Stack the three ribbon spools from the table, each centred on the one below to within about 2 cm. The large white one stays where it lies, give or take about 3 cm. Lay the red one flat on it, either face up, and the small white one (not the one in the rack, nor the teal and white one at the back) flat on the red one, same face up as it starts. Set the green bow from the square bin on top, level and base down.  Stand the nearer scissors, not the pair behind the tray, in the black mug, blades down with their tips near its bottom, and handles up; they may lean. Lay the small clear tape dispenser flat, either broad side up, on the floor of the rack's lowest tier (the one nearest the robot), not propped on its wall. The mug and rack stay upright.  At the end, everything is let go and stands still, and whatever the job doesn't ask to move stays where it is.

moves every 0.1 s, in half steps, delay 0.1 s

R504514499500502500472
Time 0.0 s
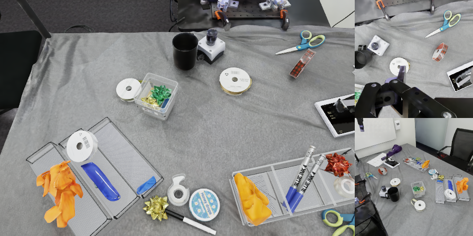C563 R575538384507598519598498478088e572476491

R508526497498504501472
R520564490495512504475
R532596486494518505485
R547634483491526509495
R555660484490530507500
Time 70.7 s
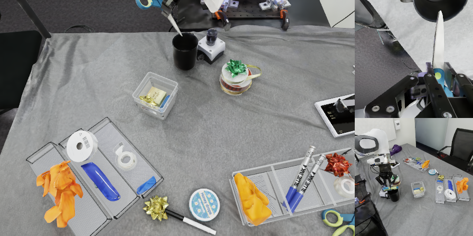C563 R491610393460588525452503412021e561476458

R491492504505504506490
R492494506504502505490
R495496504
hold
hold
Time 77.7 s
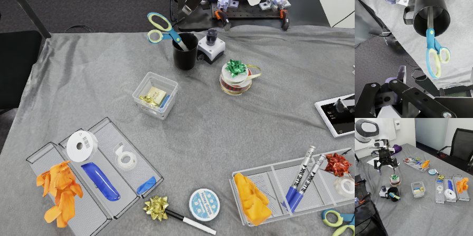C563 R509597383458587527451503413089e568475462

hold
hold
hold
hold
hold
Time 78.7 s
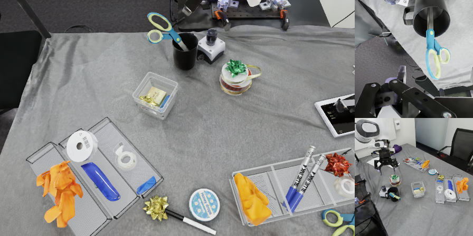C563 R509597383459587527451503413089e568475462

hold
hold
hold
hold
hold
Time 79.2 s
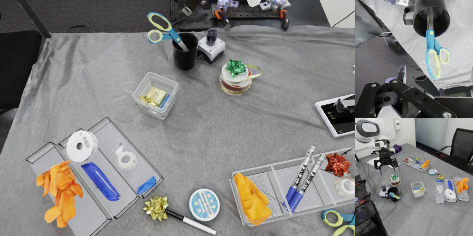C563 R509597383459587527451503413089e568475462

done
